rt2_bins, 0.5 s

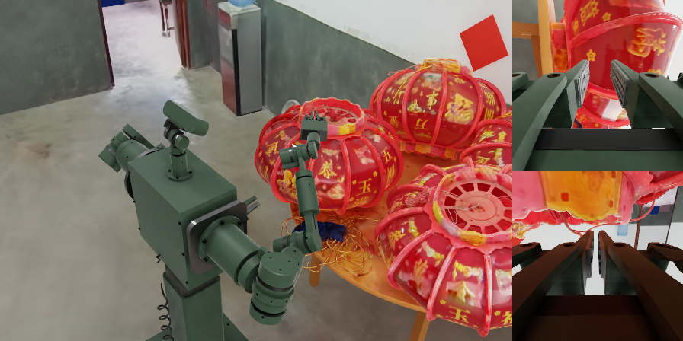R 733 159 443, 71 70 -13, -70 71 0, 5. L 510 253 64, 93 -14 34, -33 12 94, 27. Base. Head 0 34. Camera -454 -984 1298, 51 65 -56, 79 -62 0

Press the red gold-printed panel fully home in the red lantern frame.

0 128 128 127 128 128 128 237 147 124 122 131 134 123 208 128 128 128 128 128
